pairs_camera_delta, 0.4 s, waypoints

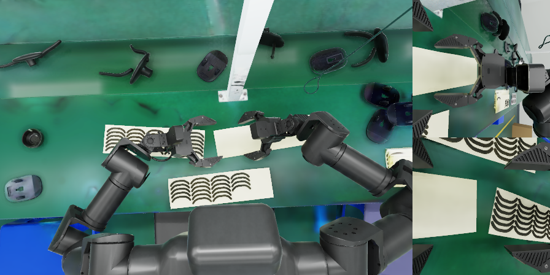R 121 9 1116, -57 23 79, -17 -97 16, 107. L 54 6 1037, 92 -10 39, 17 97 -16, 108. Camera 1113, 0 -17 -99

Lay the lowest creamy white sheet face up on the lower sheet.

R: position x=+0 y=+2 z=+4 rotation rx=+0.0 ry=+0.1 rz=+0.4 grip=+1 | L: position x=+0 y=+0 z=+0
